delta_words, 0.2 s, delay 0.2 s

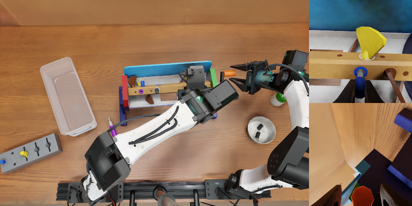R 289 720 370, -68 55 50, 6 71 -70, 45. L 125 708 296, -3 77 64, 100 -2 8, 11. Camera 917, 1 94 33, 100 -1 0

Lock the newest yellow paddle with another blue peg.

R right 0 tipaway 0 L down 12 away 11 tipleft 1 close 11
